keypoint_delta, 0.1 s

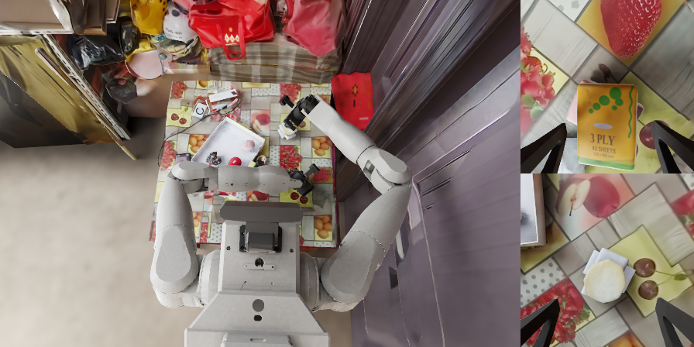R 153 1265 699, -28 94 21, 60 0 80, 89. L 199 1355 405, 26 94 21, 62 0 -78, 79. Camera 1416, 0 95 32, 100 0 0

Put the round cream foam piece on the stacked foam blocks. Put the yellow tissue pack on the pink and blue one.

R501505499498500491504503498 L498464501507500499502499506
